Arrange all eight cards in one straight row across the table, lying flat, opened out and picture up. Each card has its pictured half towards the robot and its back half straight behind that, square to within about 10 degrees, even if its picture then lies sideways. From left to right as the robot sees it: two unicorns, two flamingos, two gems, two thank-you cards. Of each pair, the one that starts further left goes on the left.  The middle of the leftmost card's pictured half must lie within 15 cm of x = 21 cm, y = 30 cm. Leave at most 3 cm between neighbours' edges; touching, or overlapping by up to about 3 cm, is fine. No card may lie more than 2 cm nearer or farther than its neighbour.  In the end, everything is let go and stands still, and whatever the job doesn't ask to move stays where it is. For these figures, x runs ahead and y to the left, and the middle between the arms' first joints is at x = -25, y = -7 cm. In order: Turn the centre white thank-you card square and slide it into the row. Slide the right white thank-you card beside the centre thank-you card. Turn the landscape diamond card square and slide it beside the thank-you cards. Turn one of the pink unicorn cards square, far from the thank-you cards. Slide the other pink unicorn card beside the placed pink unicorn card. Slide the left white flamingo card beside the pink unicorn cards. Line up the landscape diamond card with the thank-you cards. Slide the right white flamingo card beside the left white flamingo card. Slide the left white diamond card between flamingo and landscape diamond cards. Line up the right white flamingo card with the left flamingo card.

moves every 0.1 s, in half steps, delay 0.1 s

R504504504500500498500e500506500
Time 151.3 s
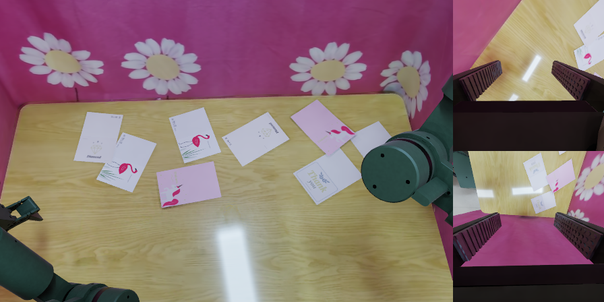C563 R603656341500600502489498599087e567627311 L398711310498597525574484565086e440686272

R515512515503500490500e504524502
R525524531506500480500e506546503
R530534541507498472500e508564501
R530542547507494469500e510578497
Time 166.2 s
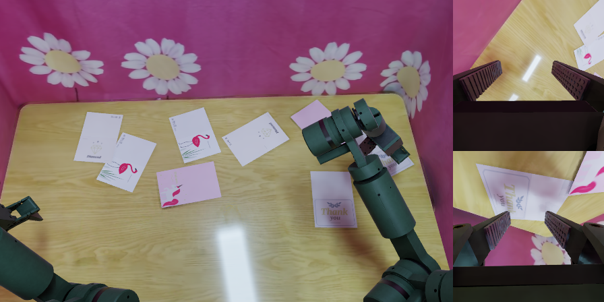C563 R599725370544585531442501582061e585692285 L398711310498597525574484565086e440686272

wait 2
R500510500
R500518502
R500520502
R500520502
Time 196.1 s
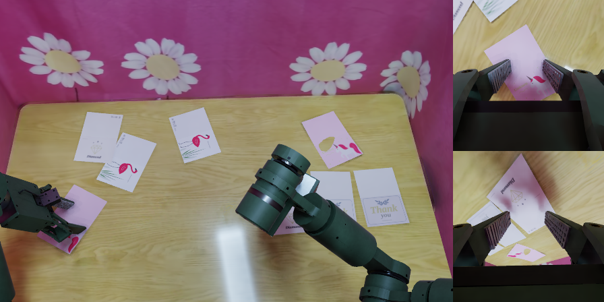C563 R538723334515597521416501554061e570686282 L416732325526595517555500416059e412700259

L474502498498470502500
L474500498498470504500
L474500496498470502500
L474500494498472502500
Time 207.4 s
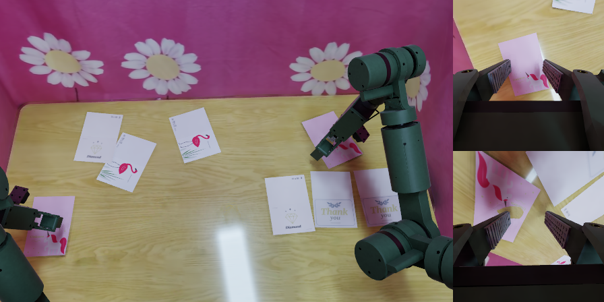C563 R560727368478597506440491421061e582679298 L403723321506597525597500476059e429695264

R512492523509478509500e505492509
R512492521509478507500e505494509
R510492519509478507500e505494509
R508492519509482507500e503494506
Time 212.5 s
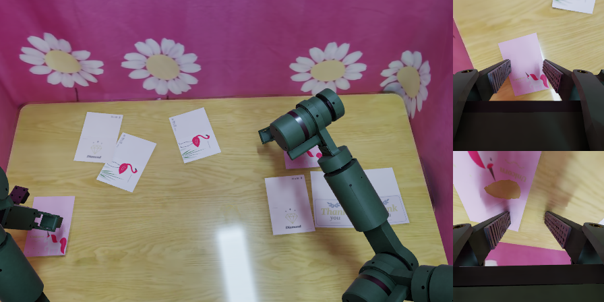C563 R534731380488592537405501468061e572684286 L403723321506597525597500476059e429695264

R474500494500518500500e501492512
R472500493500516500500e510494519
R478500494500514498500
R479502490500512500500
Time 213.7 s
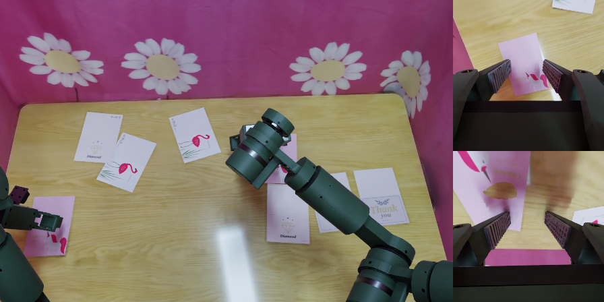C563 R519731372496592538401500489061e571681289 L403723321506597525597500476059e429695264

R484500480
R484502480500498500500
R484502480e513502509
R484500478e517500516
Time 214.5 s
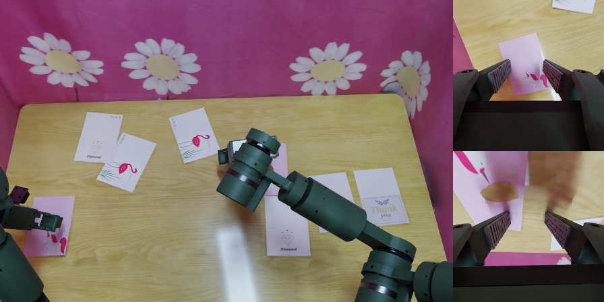C563 R512732363496592539401501487061e572681290 L403723321506597525597500476059e429695264

R484500478e504500504
R484502478e503500506
R486500483
R486500481
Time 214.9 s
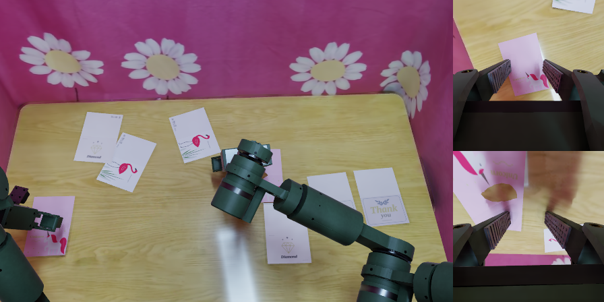C563 R509731359496592539401501487061e571681290 L403723321506597525597500476059e429695264

R491502487
R495502493
R495500493
R497496494
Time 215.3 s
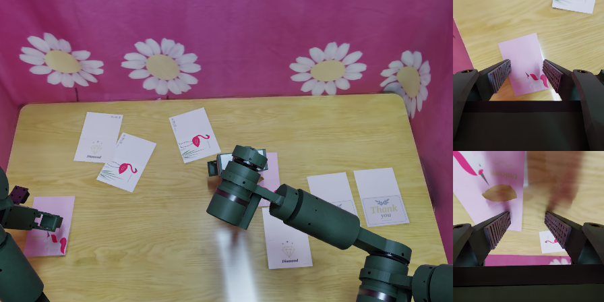C563 R507732357496592539401501487061e570681289 L403723321506597525597500476059e429695264

R498492498
R498482496
R501474494
R500482496
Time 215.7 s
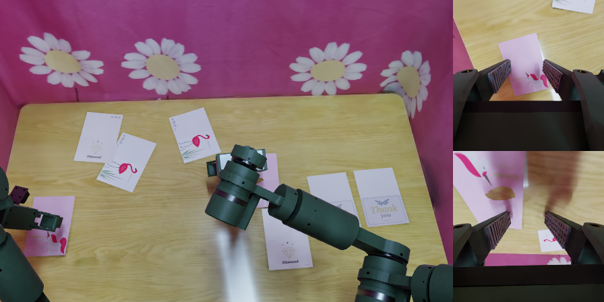C563 R507729355496592538401501488061e569680289 L403723321506597525597500476059e429695264

R501482494
R501476490e501492510
R499474490e501492512
R501478494
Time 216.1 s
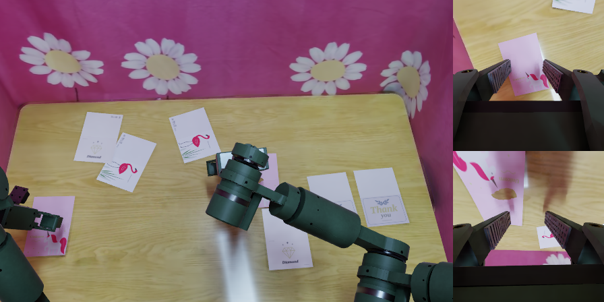C563 R507724353496592538401501487061e569679290 L403723321506597525597500476059e429695264

R500490498
hold
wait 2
R506496503e502502500
R527488513500498500500e508506501
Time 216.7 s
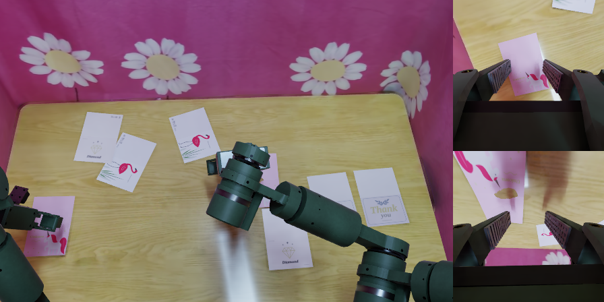C563 R507722353496592538401501487061e569679290 L403723321506597525597500476059e429695264

R554478523498496500500e516512502
R581472532496498502500e524516502
R607466536498498502500e530520501
R629466536e532522499
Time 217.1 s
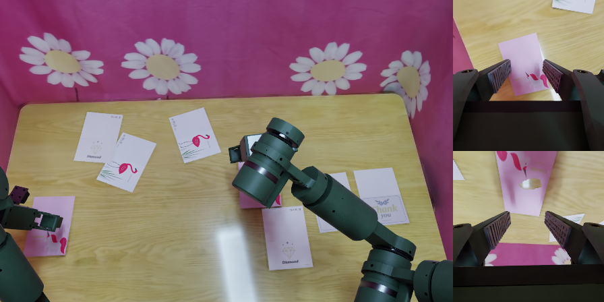C563 R522716359494593537401500485061e573681291 L403723321506597525597500476059e429695264

R646468530e534522497
R655472519e536520497
R654478506e534520497
R643484495500504500500e530516497
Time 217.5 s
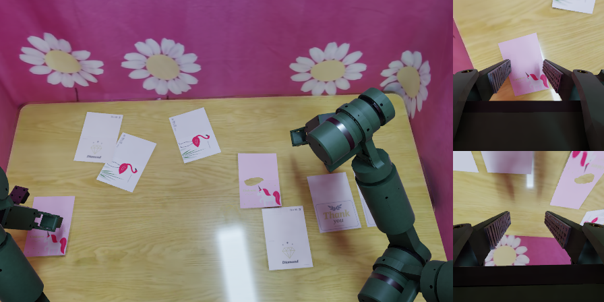C563 R555709364494593537401500484061e580686290 L403723321506597525597500476059e429695264

R622488487e524514496
R590492486502504500500e520510496
R551496491e512506497
R518498496e504502500
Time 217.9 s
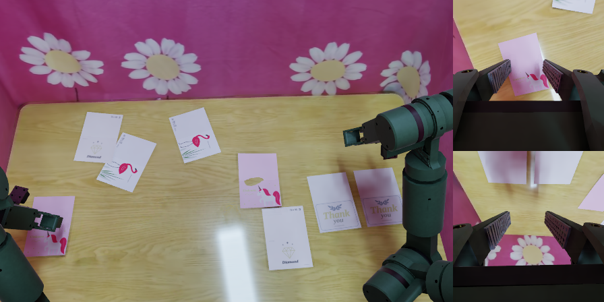C563 R578707362495593537401500487061e585689289 L403723321506597525597500476059e429695264

hold
hold
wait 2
L507496513502502498500e500498504
L534490549506512499500e501494512
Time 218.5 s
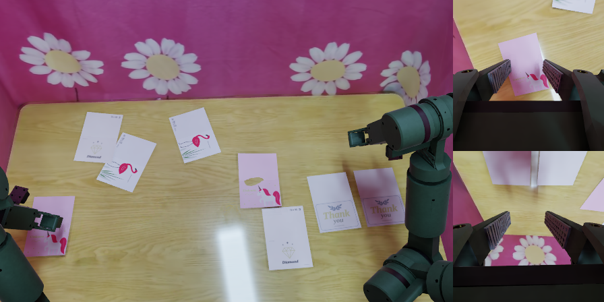C563 R580707361495593537401500487061e586689289 L404723322507597525597500476059e429695264

L572480591512522499500e502488522
L613470619516530500500e505482533
L656462631518538498500e506474541
L695458623516544496500e508468547
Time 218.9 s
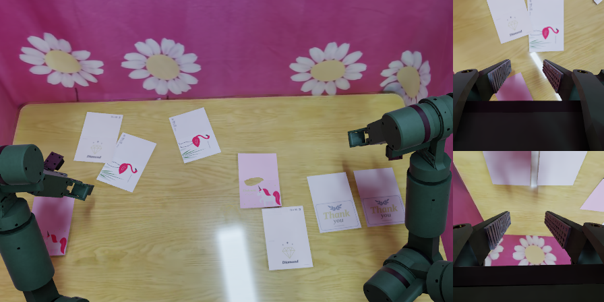C563 R580707361495593537401500487061e586689289 L424718344514593533590502457059e430692269

L726462598515546495500e509462549
L741472563511544495500e512460547
L739490524504540496500e514456545
L720510493500536498500e514456544
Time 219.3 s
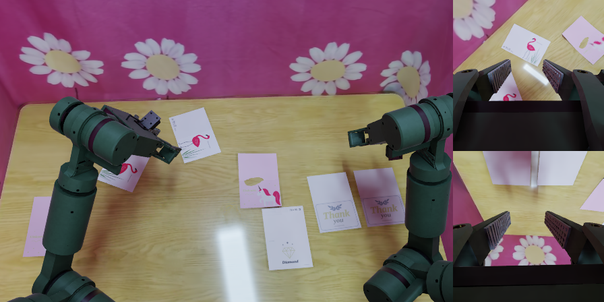C563 R580707361495593537401500487061e586689289 L476711362530589535571504430059e432684280

L688530467496530502500e513456537
L647546458494522503500e513458533
L606552458493514505500e512464525
L572552463493508507500e512468521
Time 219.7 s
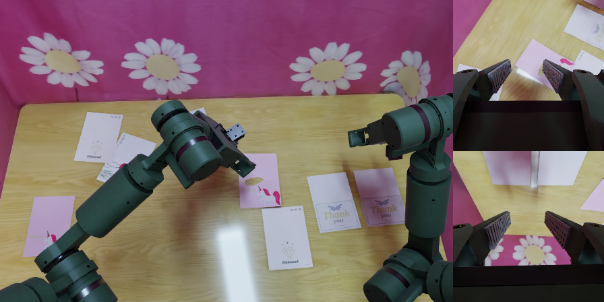C563 R580707361495593537401500487061e586689289 L514719355535590525555501417059e435675288

L545540474495504506500e509476515
L521524488e505486509
L506508497e502494502
hold
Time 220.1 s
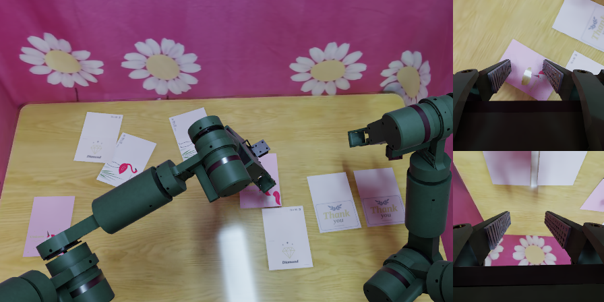C563 R580707361495593537401500487061e586689289 L523726351533592521553501415059e437670290

hold
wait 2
L502508498
L504518496
L503520494
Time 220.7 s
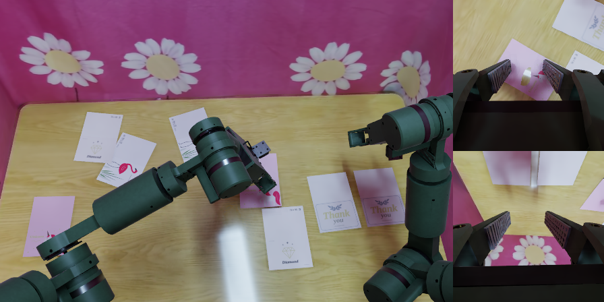C563 R580707361495593537401500487061e586689289 L524727350533592521553501415059e437671290

L503520494498500500500
L502516498e516514481
L502510500e516516481
L502510496
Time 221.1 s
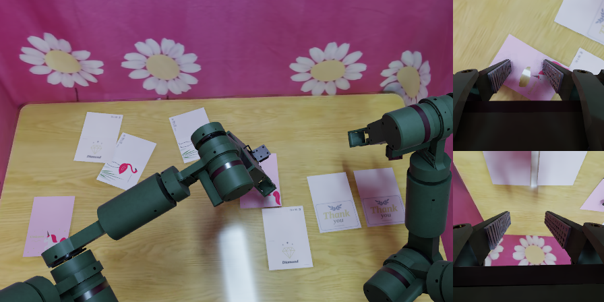C563 R580707361495593537401500487061e586689289 L524731350533592521553500415059e438673288

L500510498
L496506500500496500500
L490502501500494500500
L480502500500488500500
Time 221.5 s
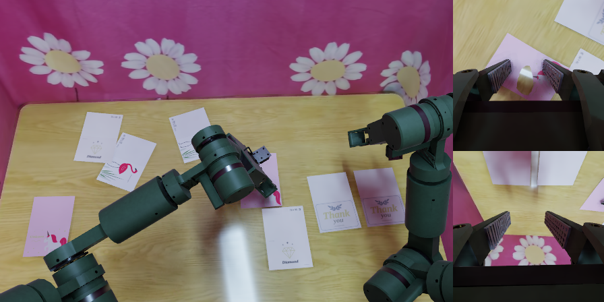C563 R580707361495593537401500487061e586689289 L524732350534592522555500416059e439675286

L474504502500480500500e500528476
L474504502500482500500e502526474
L476504496498484498500
L472504497500484500500
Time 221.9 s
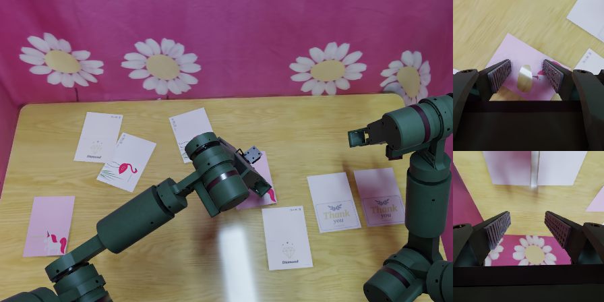C563 R580707361495593537401500487061e586689289 L519732350531591526565500424059e438679283

L472504497500486500500
L474504496500488500500
L472502495500488500500
L474502494500490500500
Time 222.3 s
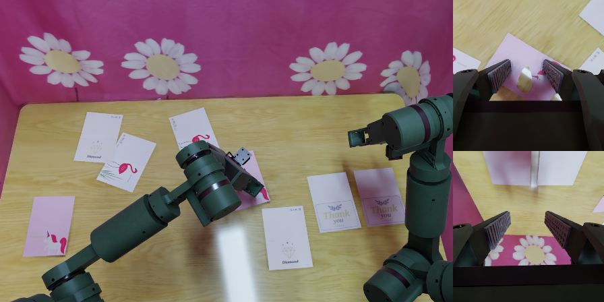C563 R580707361495593537401500487061e586689289 L513732350528591530573500432059e436683280

L474504494500492500500e502520478
L473504491500494500500e502520476
L477504490498494500500
L475504492498494500500
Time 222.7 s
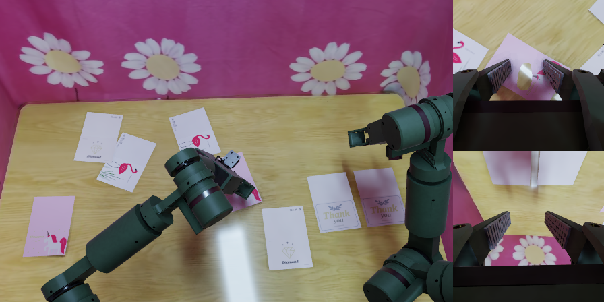C563 R580707361495593537401500487061e586689289 L508732349527591532577500436059e435687276

L473502489
L475502490500496500500
L475504490e500516478
L475504488e502516476
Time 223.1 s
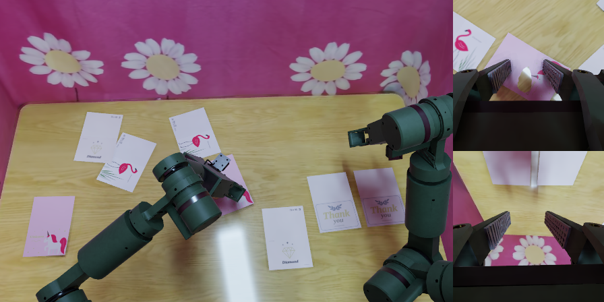C563 R580707361495593537401500487061e586689289 L502732347526591532579500438059e432689274

L477502486
L477502486
L475504488
L477504488
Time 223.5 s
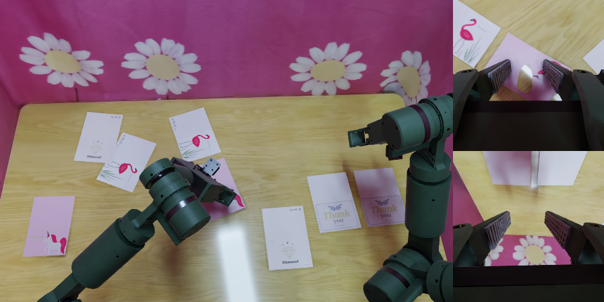C563 R580707361495593537401500487061e586689289 L497732344526591532579499439059e431692270

L477502486500502502500e500512482
L475502486e500512480
L479504486498504500500
L477502486
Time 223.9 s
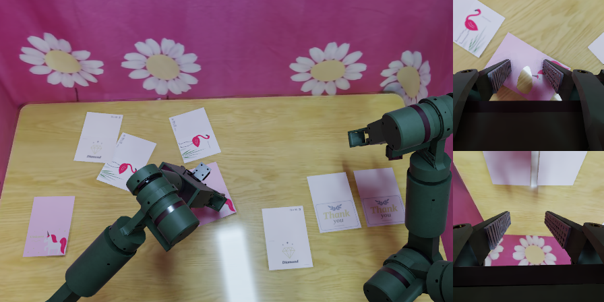C563 R580707361495593537401500487061e586689289 L492732342526591532578500437059e429695267

L475502484498504500500
L477504484
L477502486500502502500e498510482
L477502484500504502500e500510482
